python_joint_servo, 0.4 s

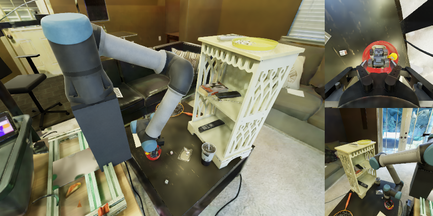R joints -187 24 98 -206 -89 100, 266 110 61, -11 4 -99, -95 29 12, 72. Camera -8 -514 907, 40 71 -58, 86 -51 -3
arm.servo_j([-3.266, 0.422, 1.713, -3.591, -1.546, 1.747])
arm.gripper.move(0.072)

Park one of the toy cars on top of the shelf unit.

arm.servo_j([-3.262, 0.428, 1.704, -3.587, -1.548, 1.752])
arm.gripper.move(0.068)
